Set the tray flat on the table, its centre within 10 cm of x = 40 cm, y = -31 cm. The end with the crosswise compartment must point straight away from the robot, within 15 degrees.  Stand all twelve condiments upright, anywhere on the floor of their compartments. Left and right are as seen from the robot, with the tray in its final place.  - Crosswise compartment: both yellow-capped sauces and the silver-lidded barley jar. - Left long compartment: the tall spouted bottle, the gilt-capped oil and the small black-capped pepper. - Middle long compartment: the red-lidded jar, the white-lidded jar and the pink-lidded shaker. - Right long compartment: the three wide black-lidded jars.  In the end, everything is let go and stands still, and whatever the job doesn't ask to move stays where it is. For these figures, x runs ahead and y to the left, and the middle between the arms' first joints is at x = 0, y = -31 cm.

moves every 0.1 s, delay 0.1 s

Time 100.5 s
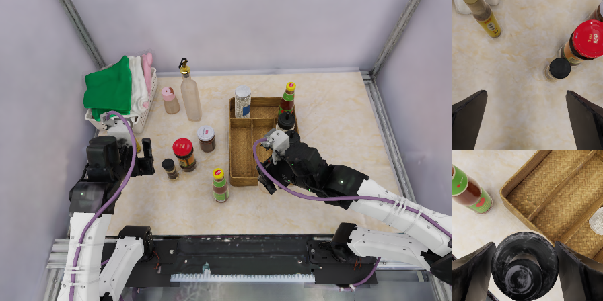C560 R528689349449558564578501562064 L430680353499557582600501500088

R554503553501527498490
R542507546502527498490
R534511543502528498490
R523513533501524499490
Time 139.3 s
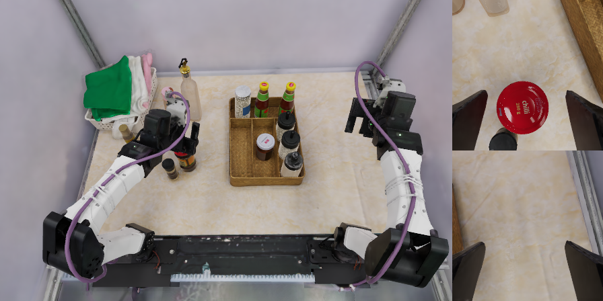C560 R600681379518558579598499479087 L461694379528558576594500465088

hold
hold
hold
hold
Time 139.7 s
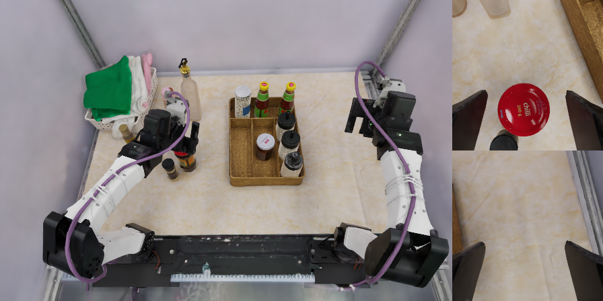C560 R600681379518558579598499479087 L461694380528557577594500466088

hold
L500507501
L500514502501501499500
L499527503
L499536503
L500534503501501500500
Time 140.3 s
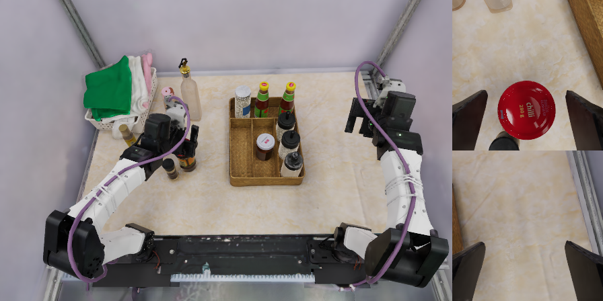C560 R600681379518558579598499479087 L459701379526558577595500468088

L502530503501501500500
L504516504
L504507505
L505500505
